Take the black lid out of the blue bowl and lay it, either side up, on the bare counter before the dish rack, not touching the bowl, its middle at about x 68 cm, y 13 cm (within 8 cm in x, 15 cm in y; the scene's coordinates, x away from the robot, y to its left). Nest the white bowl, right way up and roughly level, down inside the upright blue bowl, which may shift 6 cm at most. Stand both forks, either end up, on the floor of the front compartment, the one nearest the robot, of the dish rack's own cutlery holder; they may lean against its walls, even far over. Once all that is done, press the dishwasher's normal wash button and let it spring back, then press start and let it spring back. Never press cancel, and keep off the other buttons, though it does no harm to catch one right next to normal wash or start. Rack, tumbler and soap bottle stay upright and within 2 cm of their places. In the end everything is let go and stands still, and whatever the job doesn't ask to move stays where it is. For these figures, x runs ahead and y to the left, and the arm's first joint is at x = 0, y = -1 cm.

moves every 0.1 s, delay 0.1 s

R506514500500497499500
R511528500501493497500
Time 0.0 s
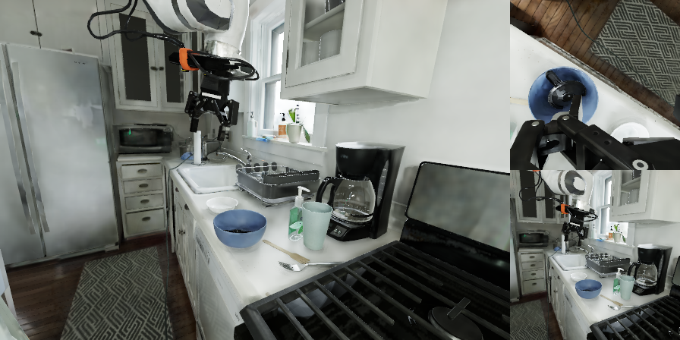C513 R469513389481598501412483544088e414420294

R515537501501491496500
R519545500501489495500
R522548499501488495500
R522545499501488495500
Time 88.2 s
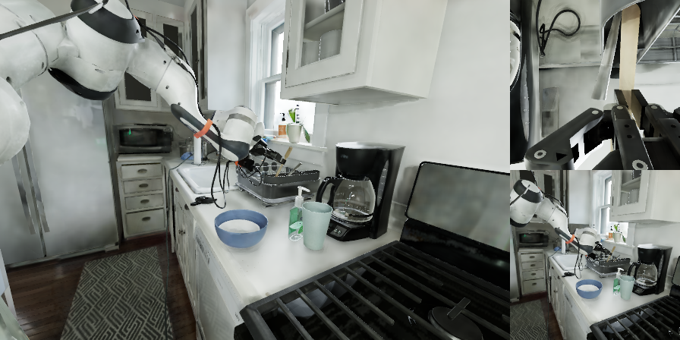C513 R533540472579546540457498590013e417468370

R487519506499496499490
R488516505499496499490
R488515505499496500490
R488515504499496500490
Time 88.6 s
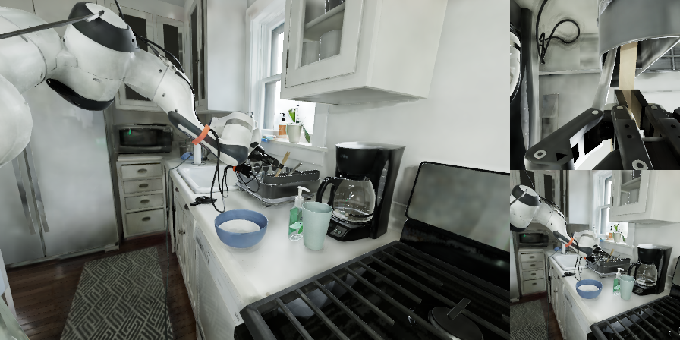C513 R532545472580545540456498590013e414472372

R488515505499496500490
R488514505500496500490
R489512505500496500490
R489512505500496500490
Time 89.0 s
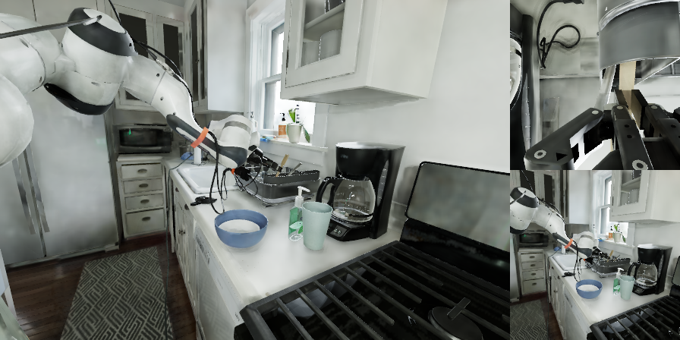C513 R530548471580545540456498590013e412474373

R489512506499496501490
R490510506499496501490
R491508506499496501490
R492507506500496501490
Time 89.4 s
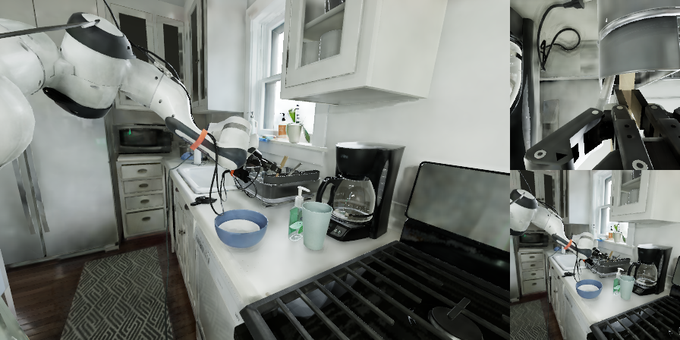C513 R530549471580545540456499590013e411476374

R492506507500496501490
R492506507500496501490
R491506507499496501490
R493505506499497500490
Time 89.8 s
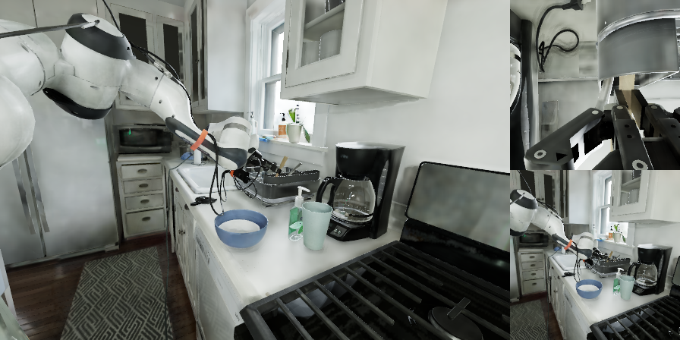C513 R529550471579545541455498589013e411477374

R495504504
R498501503
hold
hold
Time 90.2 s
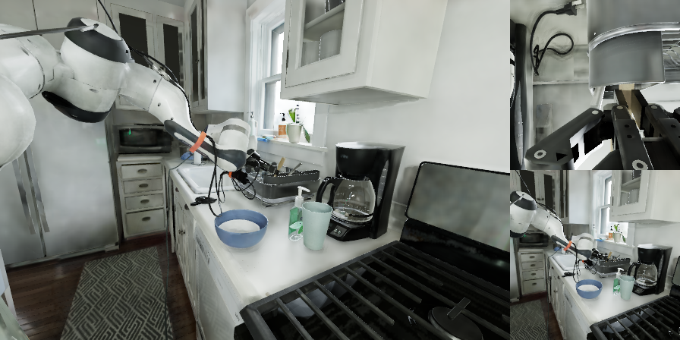C513 R527551473579545542454498589013e410478374

R502499500
hold
hold
hold
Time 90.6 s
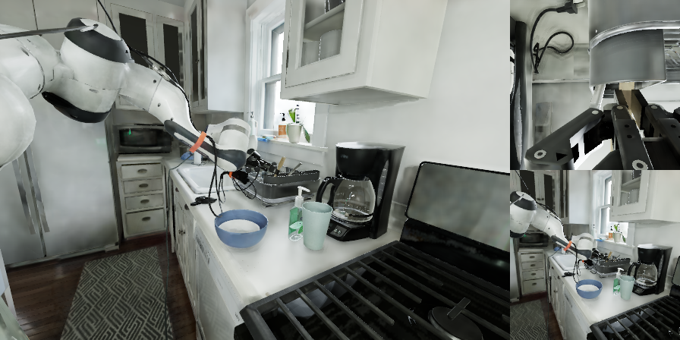C513 R527551473579545542453499588013e409478374

hold
R500500500500500501514
R500500500500500501514
R500500500500500501514
R500500500500500501506
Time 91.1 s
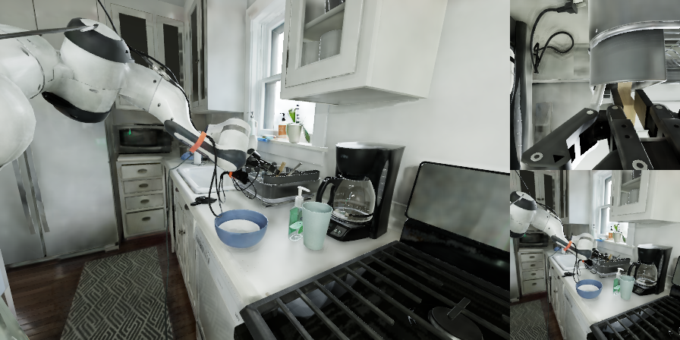C513 R528551472579545542453499588023e409478374

hold
hold
hold
hold
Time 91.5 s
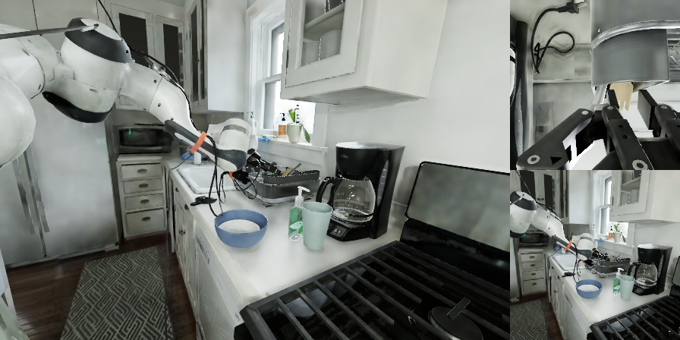C513 R528551472579545542453499588027e410478374

hold
hold
hold
hold
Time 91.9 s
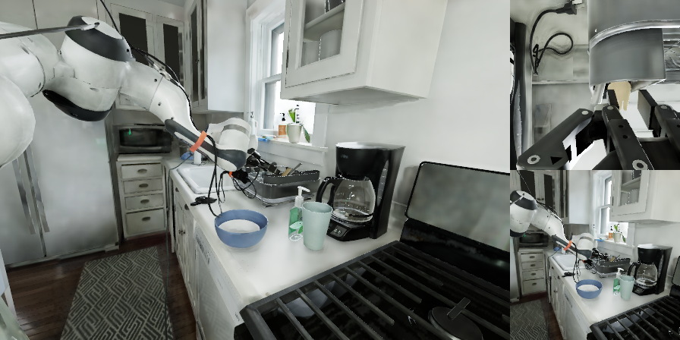C513 R527551473578546542453499588027e410477374

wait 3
R487484493
R474468486
R460470480498500503500
R450477473497500505500
R450489470495501507500
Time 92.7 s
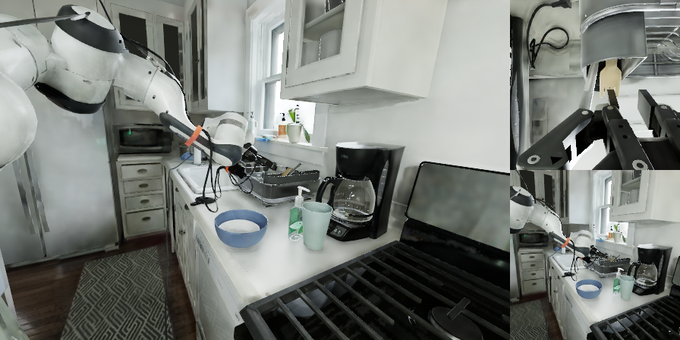C513 R522545473577546544452498588027e407472372

R452502467494502508500
R453511466493503509500
R453516467493503510500
R464512471494503508500
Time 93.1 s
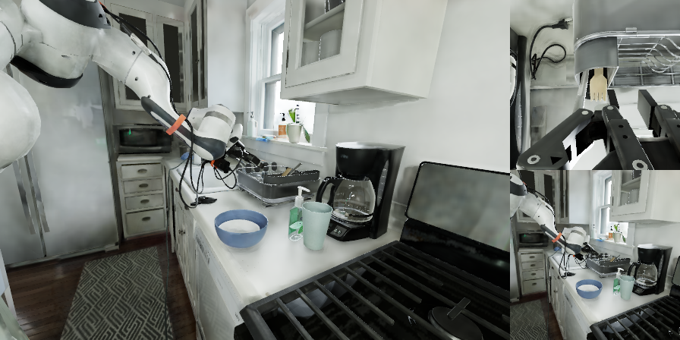C513 R508545468573554543451497587027e401460366

R465512471494503508500
R464512471493503508500
R460515469493503509500
R468512472494503507500
